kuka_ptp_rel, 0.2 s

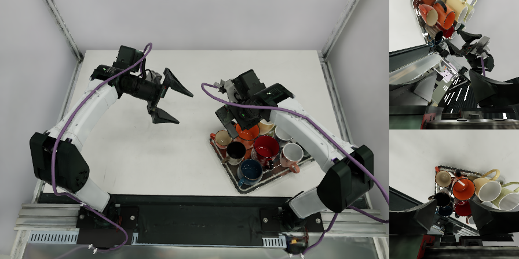R joints 33 84 76 -57 1 -5, 271 -137 165, 37 22 -90, 60 -80 5, 91. L joints -18 91 84 -51 54 -69, 272 54 274, 1 -85 -53, 53 -44 72, 91. Camera -182 -6 940, 49 3 -87, 2 -100 -2

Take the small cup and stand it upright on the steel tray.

R: PTP_REL {A1 -0.18, A2 -0.35, A3 -0.26, A4 0.12, A5 -0.09, A6 -0.29}
R: GRIP(91.0)
L: GRIP(91.0)
